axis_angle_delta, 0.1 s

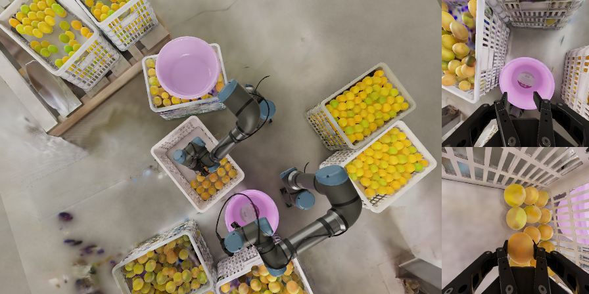R 508 -89 67, -33 45 -83, -16 84 52, 53. L 424 290 369, -12 27 -95, 28 -91 -30, 62. Camera 403 -102 1473, -4 -7 -100, -93 37 1

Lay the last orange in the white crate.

right position: -0.2 0.7 -1.3; rotation: 0.26 -0.61 0.75 0.2; gripper: 1.3
left position: 0.0 0.0 0.0; gripper: 6.2
